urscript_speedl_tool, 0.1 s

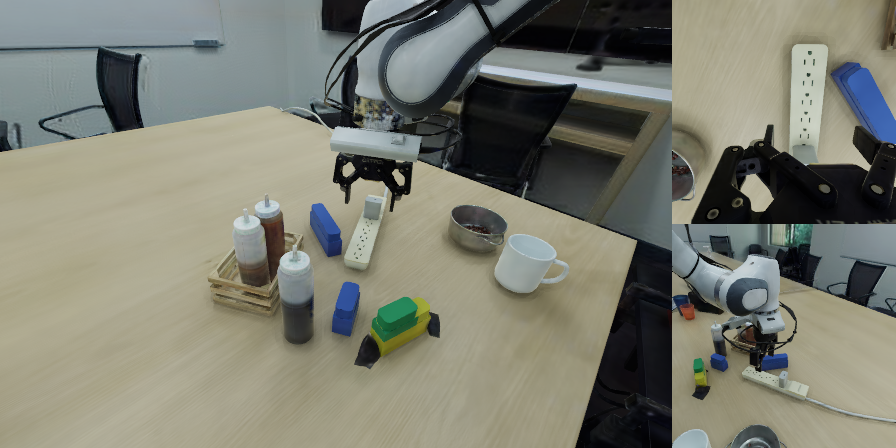R 81 321 529, 0 100 0, -96 0 28, 87. Camera 420, 2 57 82, 100 -4 0

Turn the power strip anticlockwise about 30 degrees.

speedl(in_tool([-0.015, -0.002, 0.124, 0.00, 0.00, 0.00]), a=5)
rq_move(52)
